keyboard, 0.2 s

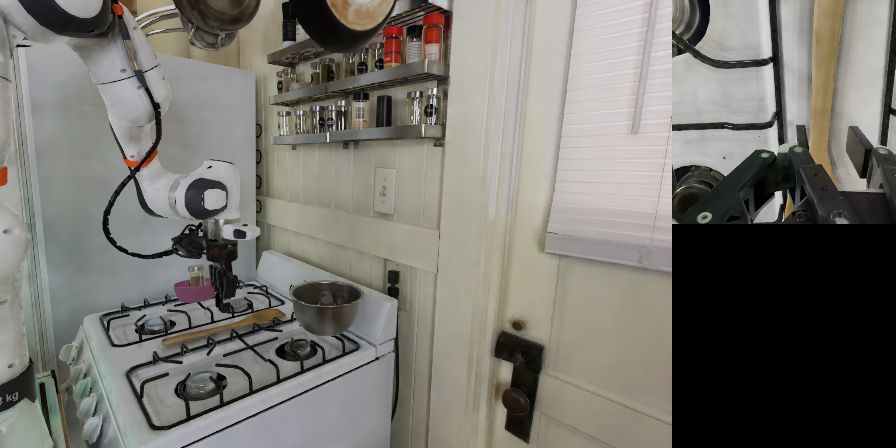R -269 354 869, -1 100 -1, -58 0 81, 34. Camera 451, 0 17 99, 100 -2 0

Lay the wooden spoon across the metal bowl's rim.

> f17 x1
